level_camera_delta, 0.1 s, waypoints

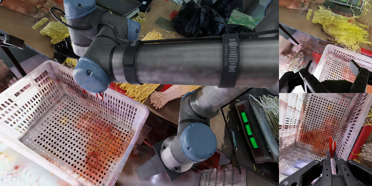R -110 519 358, 0 100 -7, 12 7 99, 9. L -396 433 440, 4 82 57, 100 -1 -6, 87. Camera 690, 14 83 54, 99 -17 0

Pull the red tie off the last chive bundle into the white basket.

R493504452500493500491 L500500500500500500501
